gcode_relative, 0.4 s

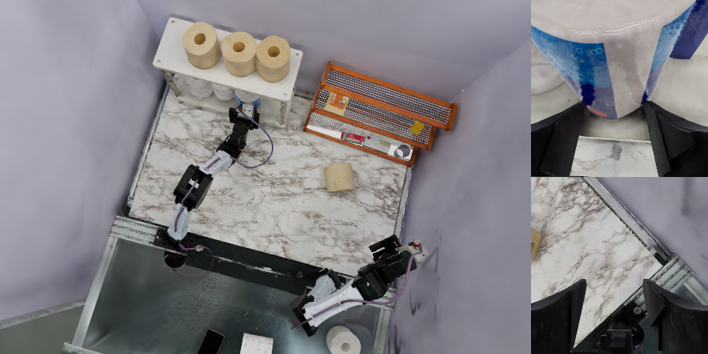R 162 -456 299, 50 -48 -72, -69 -72 0, 69. L 606 166 84, 98 6 -21, 6 -100 -2, 72. Camera 98 -43 1522, 17 4 -98, 25 -97 0

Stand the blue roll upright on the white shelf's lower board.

T1 G91 G1 X0.0 Y0.0 Z0.0 A0.0 B0.0 C0.0 S67.5
T2 G91 G1 X-11.4 Y-0.2 Z-11.8 A-0.2 B1.8 C0.1 S71.8
